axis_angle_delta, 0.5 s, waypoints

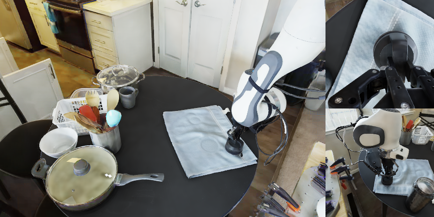R 406 -144 85, -1 -1 -100, 16 99 -1, 20. Camera 211 568 823, 50 -58 -64, -76 -65 -1

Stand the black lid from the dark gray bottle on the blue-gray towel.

position: -0.3 0.0 -0.1; rotation: 0.33 -0.80 0.49 0.7; gripper: 0.0
